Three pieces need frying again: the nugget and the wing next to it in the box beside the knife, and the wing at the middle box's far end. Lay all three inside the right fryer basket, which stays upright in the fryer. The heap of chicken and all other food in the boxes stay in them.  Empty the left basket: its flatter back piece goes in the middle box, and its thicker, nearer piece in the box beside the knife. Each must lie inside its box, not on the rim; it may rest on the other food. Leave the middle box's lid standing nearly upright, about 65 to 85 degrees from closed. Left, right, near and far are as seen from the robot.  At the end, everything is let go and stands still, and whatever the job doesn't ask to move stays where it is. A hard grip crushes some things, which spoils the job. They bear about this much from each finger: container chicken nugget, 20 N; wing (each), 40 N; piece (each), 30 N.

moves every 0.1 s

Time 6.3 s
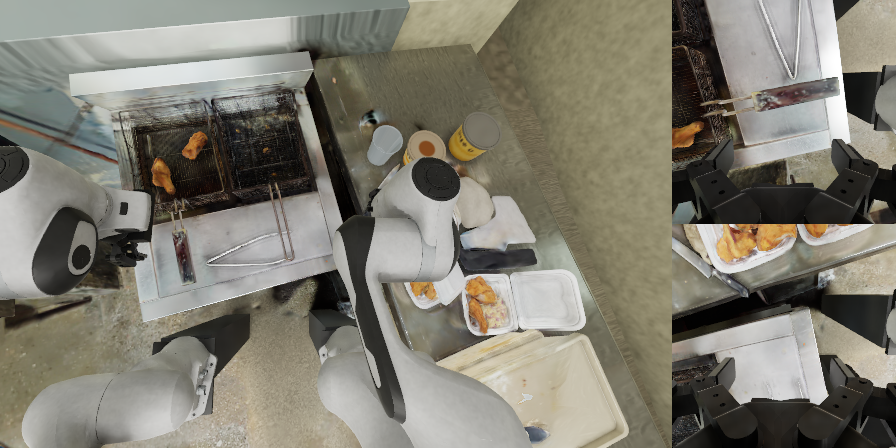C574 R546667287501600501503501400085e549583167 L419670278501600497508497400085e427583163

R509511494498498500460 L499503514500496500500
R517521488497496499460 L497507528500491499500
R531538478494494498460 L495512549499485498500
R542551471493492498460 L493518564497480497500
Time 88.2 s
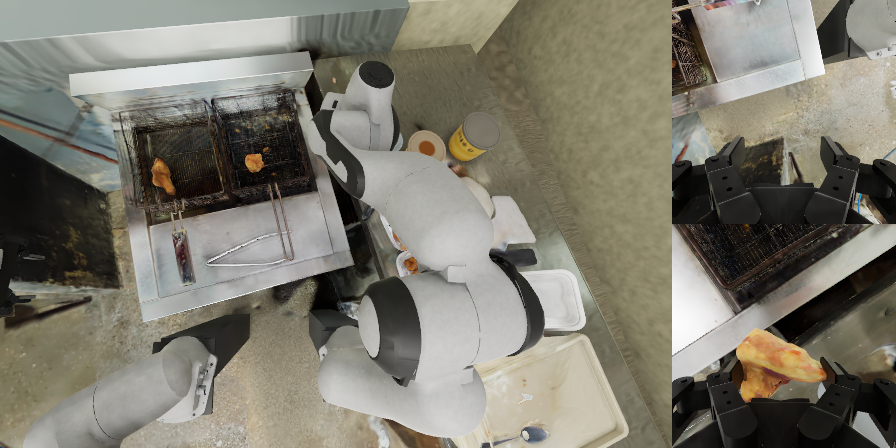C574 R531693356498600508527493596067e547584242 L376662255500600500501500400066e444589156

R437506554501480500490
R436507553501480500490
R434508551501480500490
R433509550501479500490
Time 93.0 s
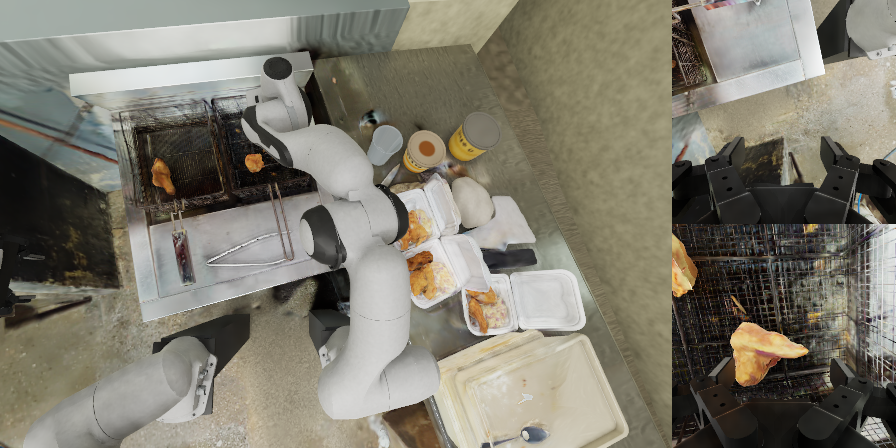C574 R482732391495599514483485597085e529630279 L376662255500600500501500400066e444589156

R515415476495507500500
R528423468494510500463
R540434462494512500463
R556455455494513499467
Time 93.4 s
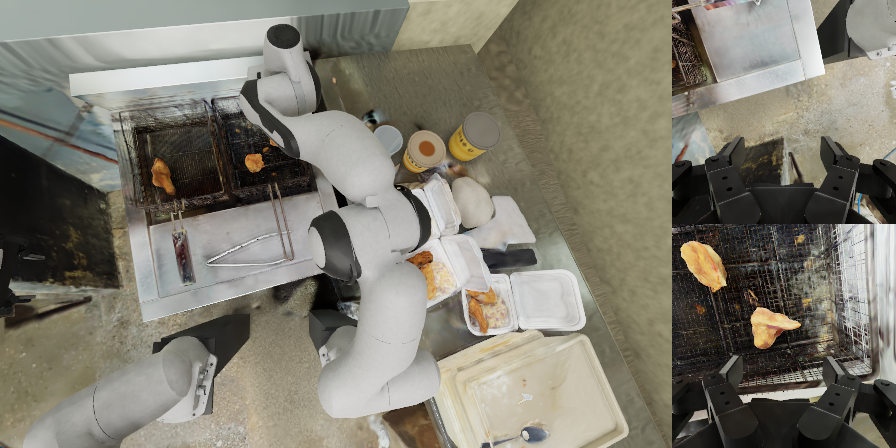C574 R488705387495599512490487599068e534613272 L376662255500600500501500400066e444589156

R568471449494513499476
R574485445494512499484
R576492444495512500493
R575496445496512500500
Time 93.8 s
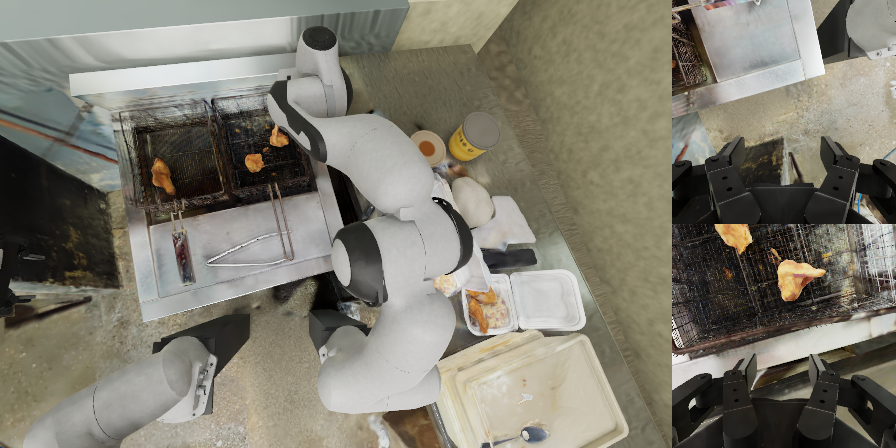C574 R509700377497600508501492600048e542600263 L376662255500600500501500400066e444589156

R574496445497511500500
R572497445497510500500
R571497444498509500500
R570498444498509500500
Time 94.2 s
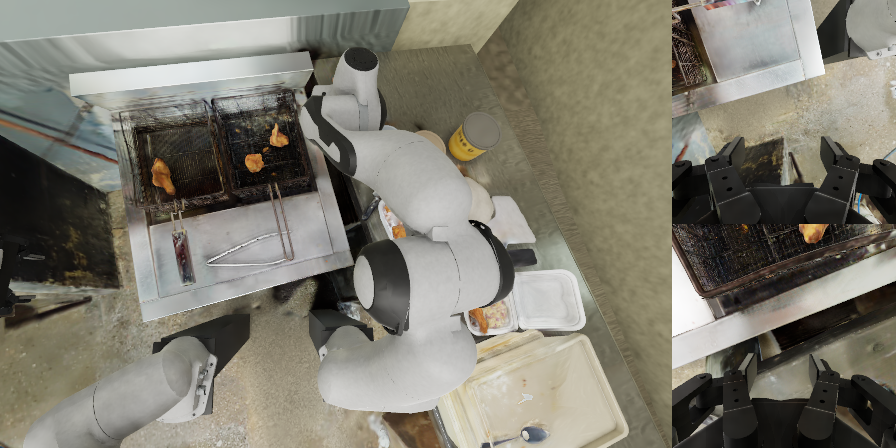C574 R531700364499600504512496599048e548591253 L376662255500600500501500400066e444589156

R569499443499508500500
R567500443499508500500
R565501443499508500500
R564503442499509500500
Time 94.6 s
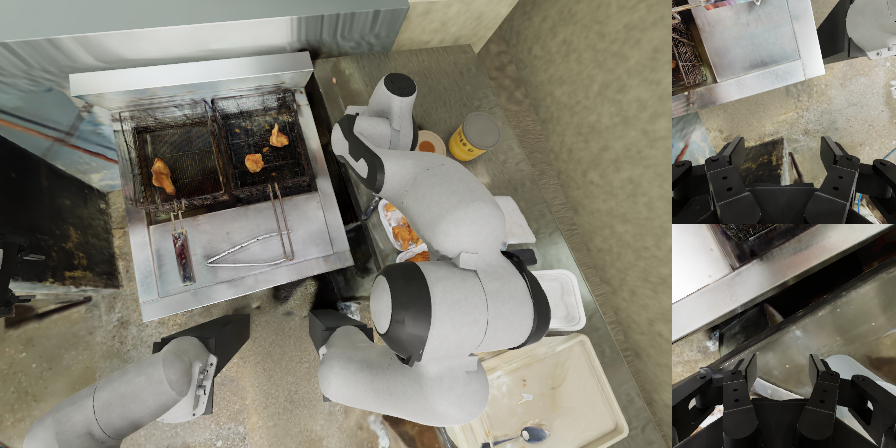C574 R550701352500600503519497598048e551585244 L376662255500600500501500400066e444589156

R562504442499509500500
R561505441499509500500
R560506442499508501500
R559512444500508501500
